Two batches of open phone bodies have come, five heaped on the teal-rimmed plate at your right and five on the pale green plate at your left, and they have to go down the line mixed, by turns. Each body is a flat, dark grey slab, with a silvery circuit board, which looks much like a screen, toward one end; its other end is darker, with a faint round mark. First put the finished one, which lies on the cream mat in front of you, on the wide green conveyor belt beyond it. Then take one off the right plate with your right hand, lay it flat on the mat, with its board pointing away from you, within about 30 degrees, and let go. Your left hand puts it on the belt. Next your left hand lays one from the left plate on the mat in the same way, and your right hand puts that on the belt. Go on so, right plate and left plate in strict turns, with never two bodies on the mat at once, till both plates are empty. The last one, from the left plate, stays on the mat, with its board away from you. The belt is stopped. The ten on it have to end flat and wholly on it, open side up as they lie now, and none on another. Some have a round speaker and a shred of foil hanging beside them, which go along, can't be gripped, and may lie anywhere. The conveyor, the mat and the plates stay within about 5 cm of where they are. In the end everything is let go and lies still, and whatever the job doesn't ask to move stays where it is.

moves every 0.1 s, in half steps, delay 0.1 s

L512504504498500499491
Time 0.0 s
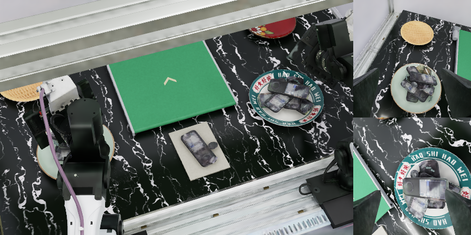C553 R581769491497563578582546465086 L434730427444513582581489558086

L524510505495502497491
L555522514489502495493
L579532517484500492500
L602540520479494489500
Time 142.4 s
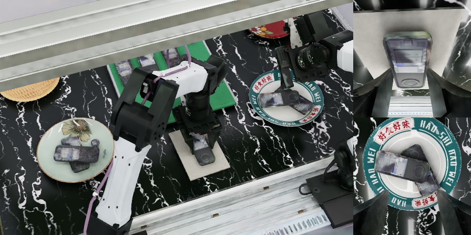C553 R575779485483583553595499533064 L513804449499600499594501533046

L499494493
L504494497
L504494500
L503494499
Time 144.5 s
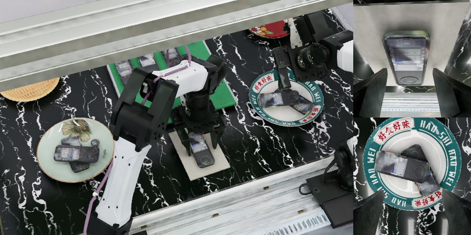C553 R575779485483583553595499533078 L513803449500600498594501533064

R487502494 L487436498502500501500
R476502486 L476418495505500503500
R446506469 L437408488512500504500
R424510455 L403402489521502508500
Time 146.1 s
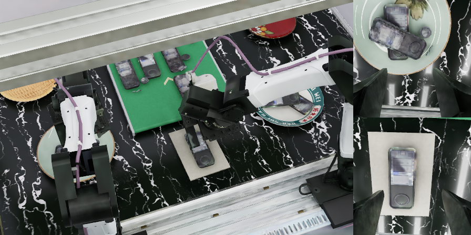C553 R514793449479584550593500538078 L438779441481587545592499540064

R494510508510510498500 L473502522516518508500
R499502511510508498500 L488500519513514506500
R501500512510506498500 L493496514509508504500
R502500510510506498500 L496498509507506504500
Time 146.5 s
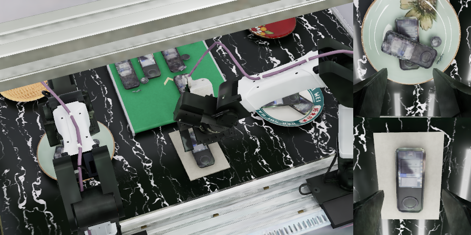C553 R513794449480584551594501535078 L435779443481585550594500535064

R503502508509504496500 L496500507505504503500
R504502509509504496500 L496500507505504503500
R505502507507504495500 L496500504
R506502505504502496500 L496500503
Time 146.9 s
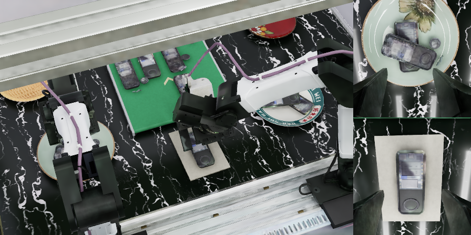C553 R513794450480582554594500534078 L435779443482584552594500533064

R505502503
R506502501
R505502498
R504502497
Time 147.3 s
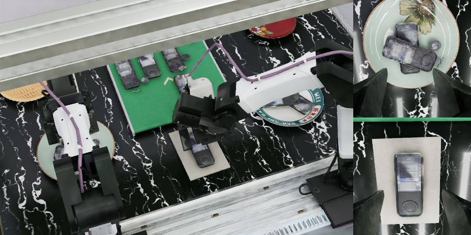C553 R513794450482582555594499533078 L434779444481583553595500533064

hold
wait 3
R495508497
R494516495
R492524494
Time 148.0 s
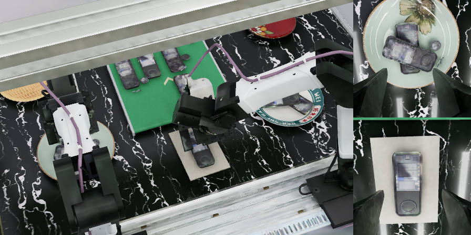C553 R514795450483582555594497533078 L434779444481583553595500533064

R487526494
R488524496
R492524498
R496522500
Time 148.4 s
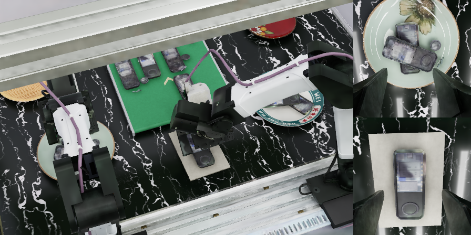C553 R512798449483582554594497534078 L434779444481583553595500533064

R498522499
R503524499
R507528499
R510524498
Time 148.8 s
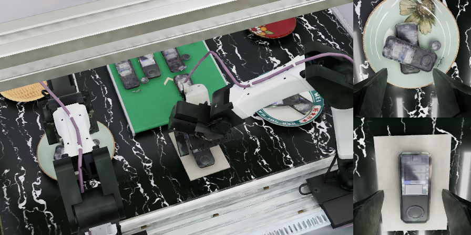C553 R511800449481582555594499534078 L434779444481583553595500533064

R512520499
R510516498
R512516499
R512516499
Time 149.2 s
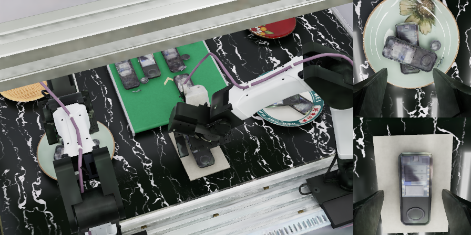C553 R511800449481582555594499534078 L434779444481583553595500533064

R513516497
R510512498
R504506500
hold
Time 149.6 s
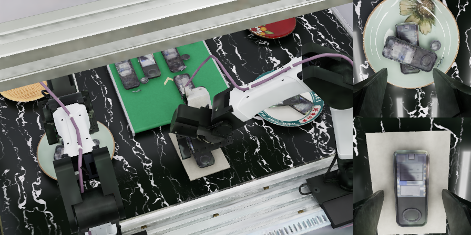C553 R512802449482582555594498534078 L434779444481583553595500533064

hold
hold
hold
R501500498500502500460
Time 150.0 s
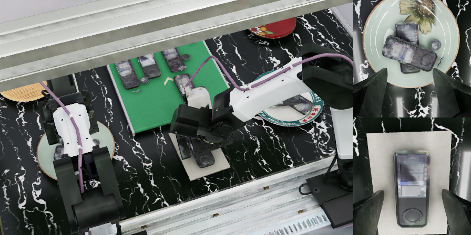C553 R512802449482582555594499534078 L435779444481583553595500533064

R503500499500502500460
R503500499500502500460
R501500498500500500460
R500500500500500500460
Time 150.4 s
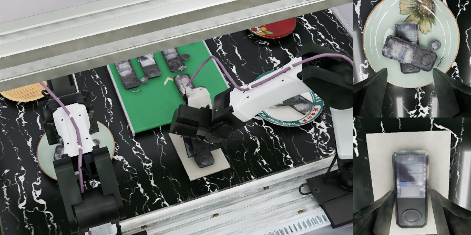C553 R512802449482582555594499533047 L435779444481583553595500533064

R500498500501500498460
R500490500
R500480500
R500456504
R498430508
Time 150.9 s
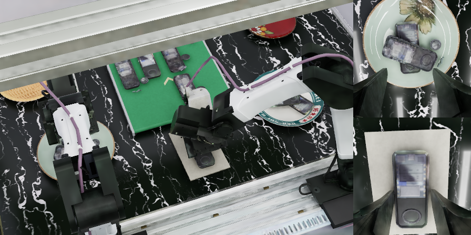C553 R513802449483582555594498533047 L435779444481583553595500533064

R495406533
R490390560501500507490
R492392606501498507490
R498406642
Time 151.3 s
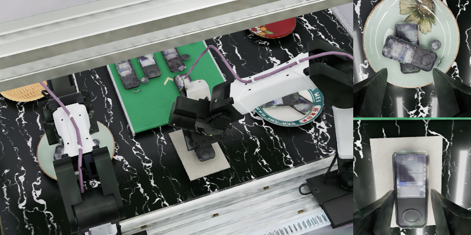C553 R512793454484582555595497531047 L435779444481583553595500533064

R500426665
R498438669499490502490
R492456668497486501490
R489478669497484501490
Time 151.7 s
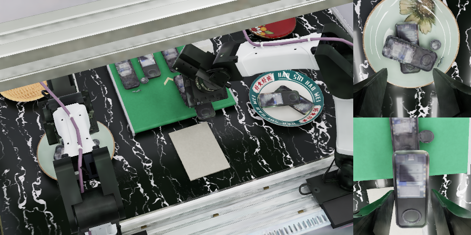C553 R514784481486581557596498526047 L435779444481583553595500533064

R488498666497484501490
R487504664499484502490
R483500650500484504490
R478496641503484508490
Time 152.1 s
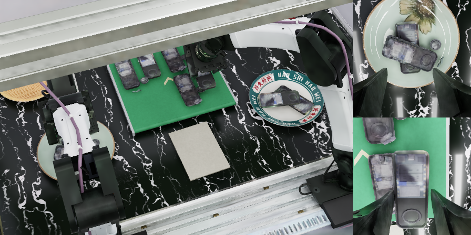C553 R515788509488583554596496527047 L435779444481583553595500533064

R478494619503486508490
R482494603503486508490
R484500581503488508490
R489506566502488505490
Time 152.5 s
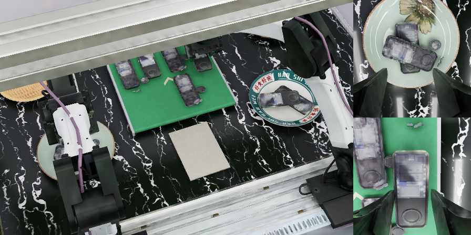C553 R514791523486583554596497529047 L435779444481583553595500533064

R492512547502490505490
R488514537504492506490
R487510530503492508490
R486506529506494510490
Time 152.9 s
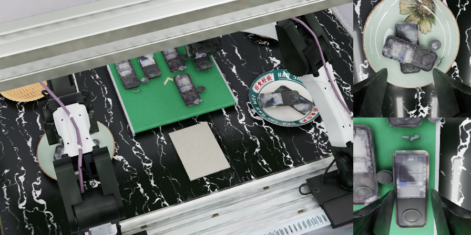C553 R514796525487584552595496531047 L435779444481583553595500533064

R487504527506494510490
R489502526504494509490
R494504521503494508490
R496504518501494507490
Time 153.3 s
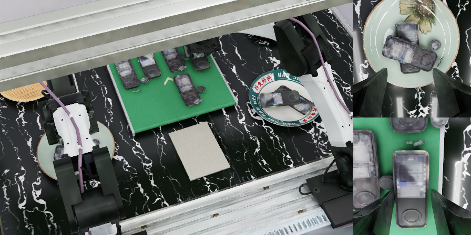C553 R513797526485583553595497531047 L435779444481583553595500533064

R497500519502496505490
R497498519502496505490
R500498518502496505490
R499496520502496505490
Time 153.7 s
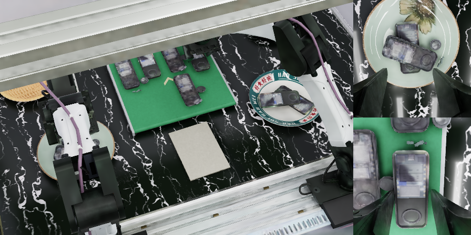C553 R513797526485583553595497532047 L435779444481583553595500533064

R498494517502496505490
R498496513
R495496506
R493496501
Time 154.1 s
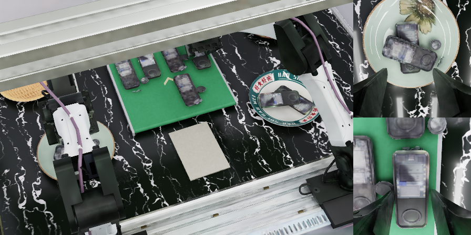C553 R514797528483583553594499533047 L435779444481583553595500533064

R494496499
R494496499
R496496500
R496496500
R496496500
R497496501
R497494501
R499494502
R500496500
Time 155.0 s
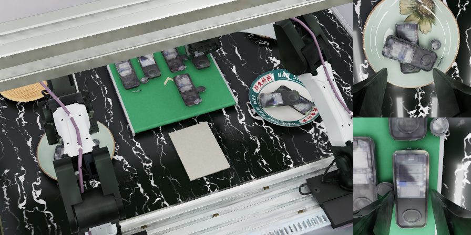C553 R513797529482583553594499533047 L435779444481583553595500533064

hold
hold
hold
R503500499500502500522
R503498499500502500522
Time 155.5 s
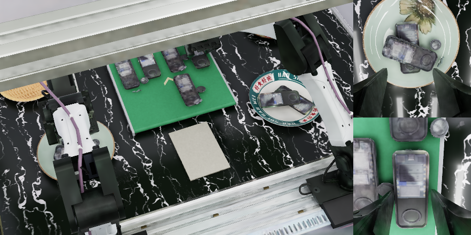C553 R513797529482583553594499533047 L435779444481583553595500533064

R503496499500502500522
R503494499
R503478499
R503464499
